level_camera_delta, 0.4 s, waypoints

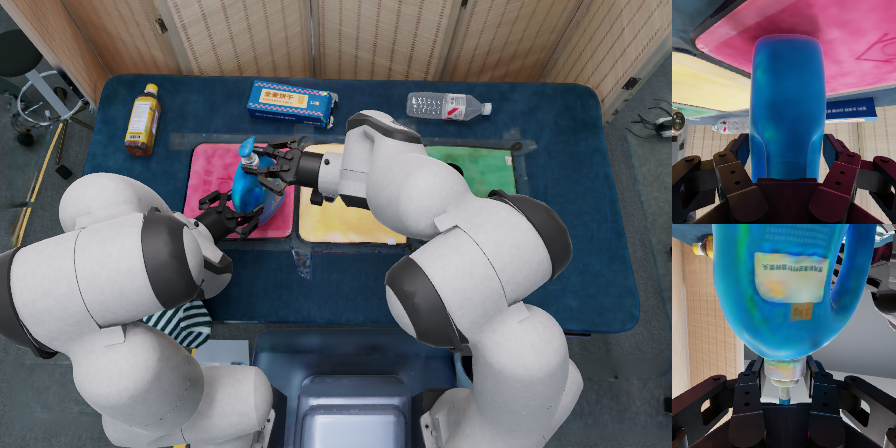R -185 901 543, -97 6 22, -22 4 -97, 33. L -217 1032 511, 53 41 74, -81 0 58, 65. Camera 1141, -1 92 40, 100 1 0

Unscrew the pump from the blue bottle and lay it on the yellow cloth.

R498499500498452498467 L500500497499500500460
